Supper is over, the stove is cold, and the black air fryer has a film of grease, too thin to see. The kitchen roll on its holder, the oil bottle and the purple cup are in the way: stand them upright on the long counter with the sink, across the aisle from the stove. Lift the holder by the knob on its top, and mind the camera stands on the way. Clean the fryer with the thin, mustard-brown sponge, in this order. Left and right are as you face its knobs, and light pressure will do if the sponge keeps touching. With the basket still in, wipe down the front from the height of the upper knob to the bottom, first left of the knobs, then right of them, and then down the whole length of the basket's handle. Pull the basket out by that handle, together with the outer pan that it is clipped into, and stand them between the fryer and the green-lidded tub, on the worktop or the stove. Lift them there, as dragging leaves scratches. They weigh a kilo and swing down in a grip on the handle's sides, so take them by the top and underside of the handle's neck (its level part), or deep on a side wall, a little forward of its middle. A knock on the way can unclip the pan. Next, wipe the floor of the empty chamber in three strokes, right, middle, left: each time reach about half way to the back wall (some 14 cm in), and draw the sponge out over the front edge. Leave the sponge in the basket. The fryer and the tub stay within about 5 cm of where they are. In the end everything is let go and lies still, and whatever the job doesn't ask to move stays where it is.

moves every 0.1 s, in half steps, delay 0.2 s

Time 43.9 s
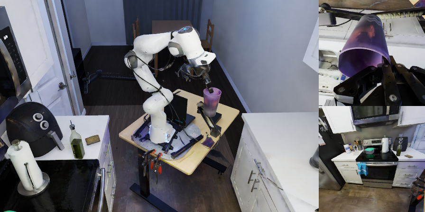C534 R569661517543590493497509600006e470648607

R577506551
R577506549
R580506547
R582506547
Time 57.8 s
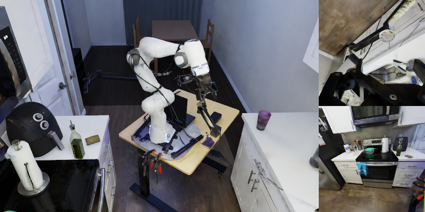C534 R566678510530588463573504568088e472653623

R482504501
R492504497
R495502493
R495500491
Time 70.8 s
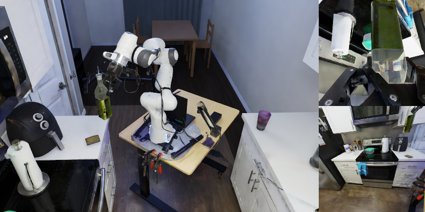C534 R426664515458574448578500437059e508664646

hold
R524502492500490500490
R546502481500478500490
R574504469500464500490
R591504464498456500490
R584504471498462500490
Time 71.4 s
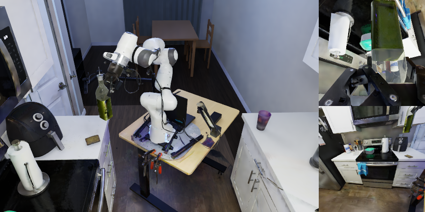C534 R428664514460575447580500439059e507664646

R585508473498460500490
R587512473498458500490
R576512478498462500490
R581514474496460499490
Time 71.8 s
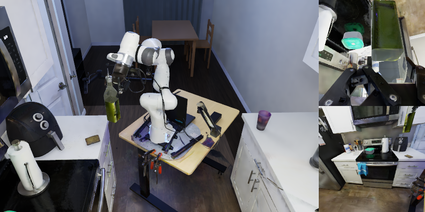C534 R439663508470575441590501456059e501665649

R583514473496458499490
R575514475496462497490
R581514476498460498490
R587512475498458498490
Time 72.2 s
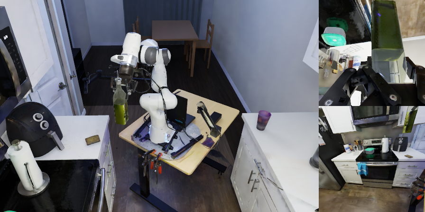C534 R452664503483575436597501476059e493667650

R578510480498462498490
R584508481496460497490
R588508483496458497490
R581508488498462498490
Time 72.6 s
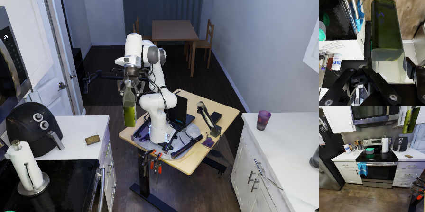C534 R464664499495575434600501494059e486668649

R586506491498460498490
R590506492498458498490
R584502495499462496490
R587500498499460496490
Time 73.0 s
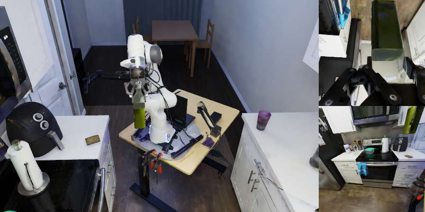C534 R475664496506575434599501511059e480668648

R591498500499460496490
R589494502499462496490
R592492506499462496490
R593490511499462496490
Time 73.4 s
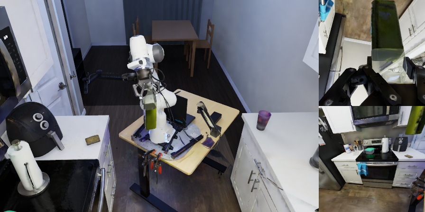C534 R488665495519575437595501530059e472669646

R597490513498462498490
R598488518498462498490
R600486522500464498490
R601484524500464498490
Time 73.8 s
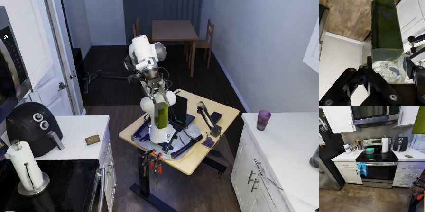C534 R504664496532575442587501549059e465669641

R576486518500474498490
R576486520500474498490
R577486522500474500490
R587484526500472500490
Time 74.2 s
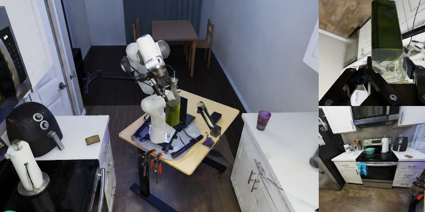C534 R517662499541574447579500562059e460669638

R572486521500478498490
R574486522502478498490
R577486522502476498490
R587484526502472500490
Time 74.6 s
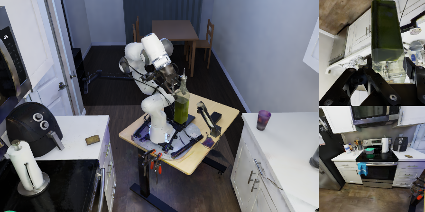C534 R529660503548574453569501572059e457667633

R572486519500478500490
R574486522500478500490
R577486522502478498490
R587486528502476498490
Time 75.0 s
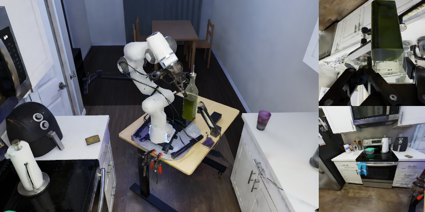C534 R541659507553574460560501580059e455665628

R572488521502480498490
R574488522500480498490
R575488522500480498490
R585488528500480498490
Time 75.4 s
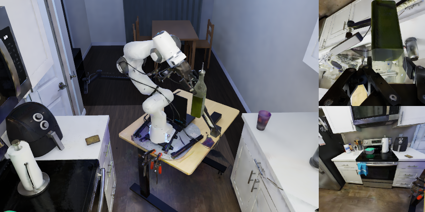C534 R551657511557575466551500586059e454663624

R572490519500484498490
R576490520500486498490
R580490521499486496490
R589490524499486496490
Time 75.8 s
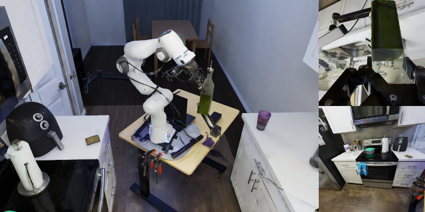C534 R563657517560575473541500591059e454660619

R574490518499490496490
R576492520499490496490
R577494522501492496490
R587494528501492494490
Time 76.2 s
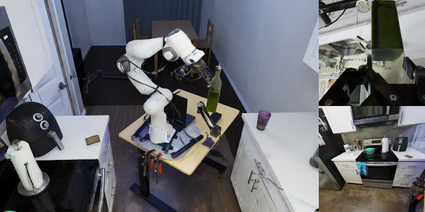C534 R574656522561576478534501594059e456657615

R572494521501494494490
R574496522501496494490
R575498524501498494490
R584498531503498494490
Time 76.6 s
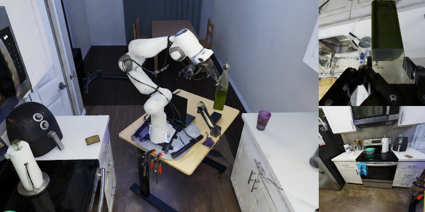C534 R585657527563576481527501596059e458655612

R571498525
R573500526503502496490
R577500526503502494490
R584502529503502494490
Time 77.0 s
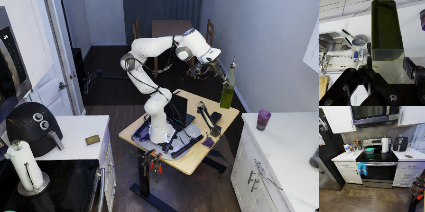C534 R595658533563576484523502597059e461652609

R569500523503502494490
R571506523503502494490
R575510522503502494490
R583514527503502494490
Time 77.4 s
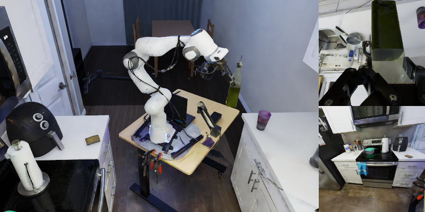C534 R604659538564576485521502598059e465650607

R568510519503504494490
R570516519505504495490
R572520517503504494490
R580524521503502494490
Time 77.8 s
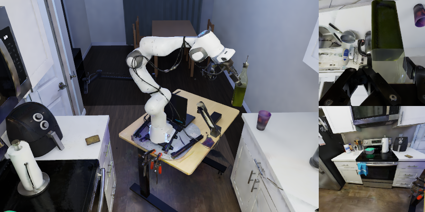C534 R616662544564576487518502598059e470647605

R567520515503502494490
R569526515505504495490
R571530513503504494490
R576534516503504494490
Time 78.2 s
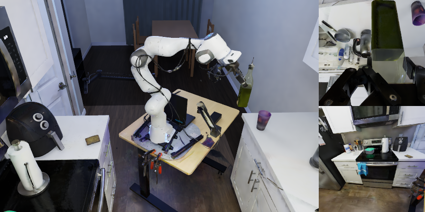C534 R626667549564576488516502599059e476645603

R563528512503504494490
R563534510503504494490
R566538508503504494490
R571544511503504494490
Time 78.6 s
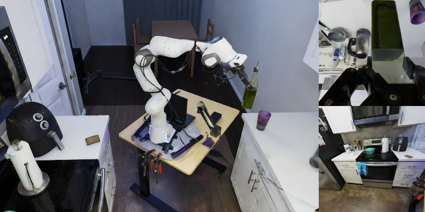C534 R634672553565576489515502599059e481643601

R558536507503504496490
R558542505503504496490
R560544503503506496490
R564550504501506494490
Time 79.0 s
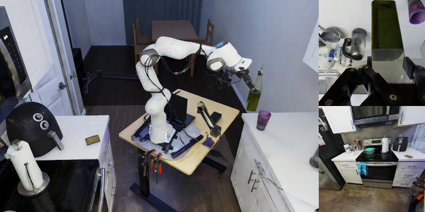C534 R643680556565576490513501599059e488642598

R553540500501506496490
R555546500499506496490
R557548499499506496490
R563552500497506495490
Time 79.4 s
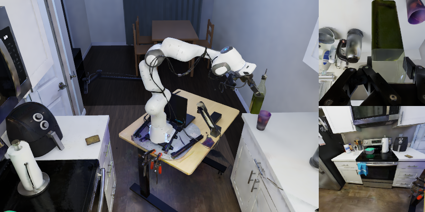C534 R652688559565576492512500599059e495641595

R552542494497506495490
R556544495497504495490
R558546493497504495490
R564552494496504497490
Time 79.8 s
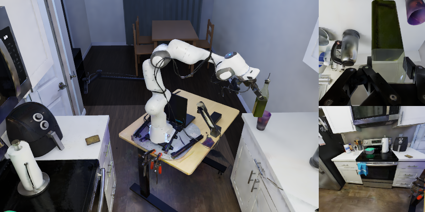C534 R661697563565575493512499599059e504641592

R552540492498506498490
R556544493499506496490
R560546493497506495490
R565552496497504495490
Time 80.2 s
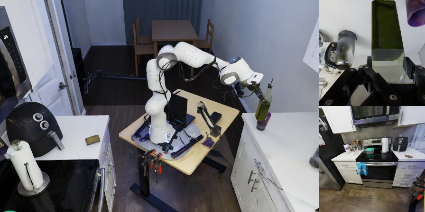C534 R668705565565576494511499599058e512641589

R554542494499504496490
R554546494499504496490
R556550493499504496490
R559558495497504493490
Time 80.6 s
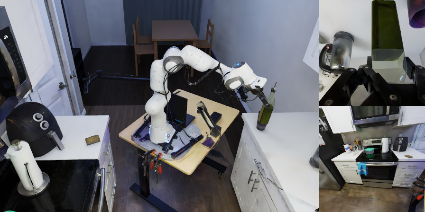C534 R676715568565576494510499599058e522644584

R549544496499504494490
R549552498499502494490
R547556497
R549562496
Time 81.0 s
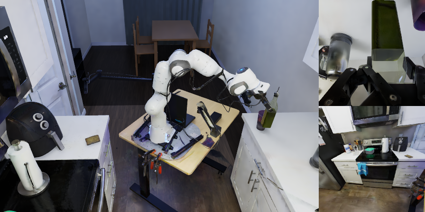C534 R683724568565576493511500599058e531647580

R548572493
R546580491
R538566490
R534562489
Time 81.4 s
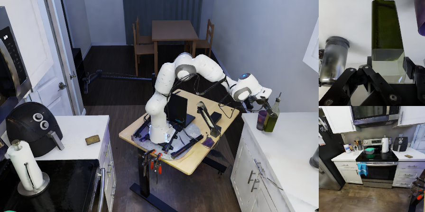C534 R689735569565576494510499599058e539652577

R532558489
R526550490499502496490
R520544491
R513536492499502494490
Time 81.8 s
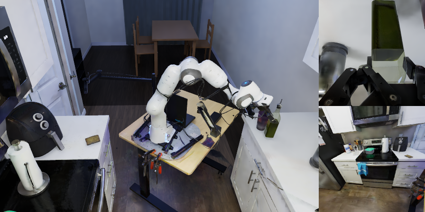C534 R694746568565576494511499599058e547658575

R507530493497502493490
R503524494497502493490
R501520494
R499514494
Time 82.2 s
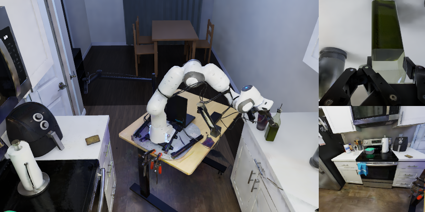C534 R696753568565576494511499599058e551661575

R499510494
R495510493
R493508495
R491508494498502500530
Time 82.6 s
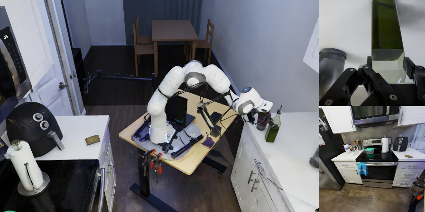C534 R697756568566575493511500599059e553663576

R491508494498502500530
R491508494500502500530
R487514494500502500521
R485518496500502502512
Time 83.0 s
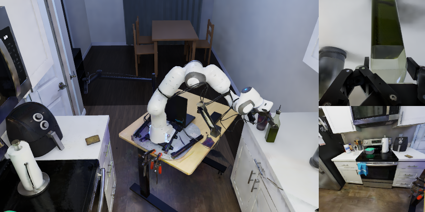C534 R698755568567574493511500599072e554663576

R485518496
R486514500
R489508504
R491502503
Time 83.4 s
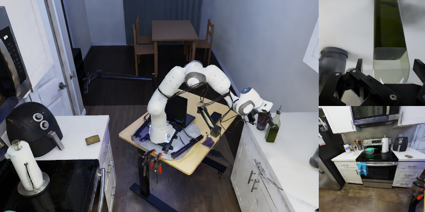C534 R698756567567574492512500599088e554663576

R494498501
R496496499
R496496499
R496496499
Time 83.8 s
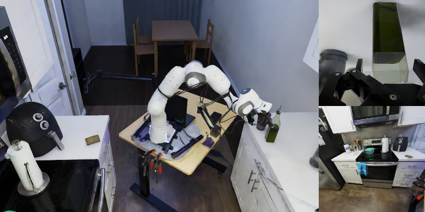C534 R697758567566574492512500599088e554663576

R484480501
R471466502
R453446505
R438432506
R430414505
R428402505
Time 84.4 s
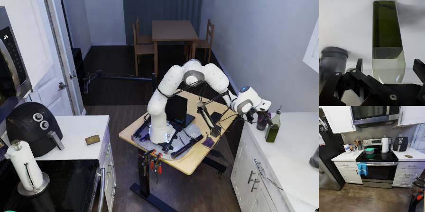C534 R694753568567574492512500599088e550660576

R433392504
R439384503499500506500
R455418503499498506500
R467456501499498506500
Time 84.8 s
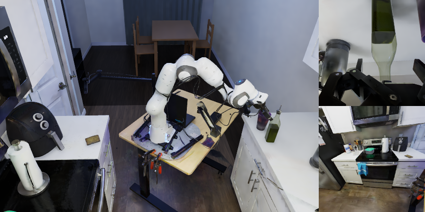C534 R687738569568573492512499599088e539652577

R480492501499496506500
R488510500499498506500
R494510499501498506500
R498504498
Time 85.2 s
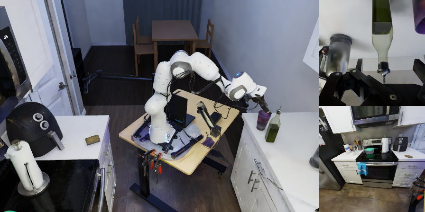C534 R682729569568573492513500599088e532648579

hold
hold
R504496501
R504496501
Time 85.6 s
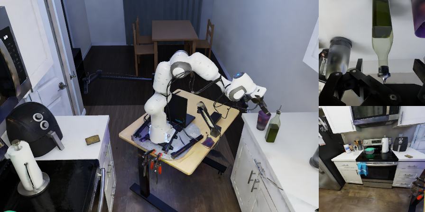C534 R682730569567574492512499599088e531648579

R504496499
R504496499
R504498499
hold
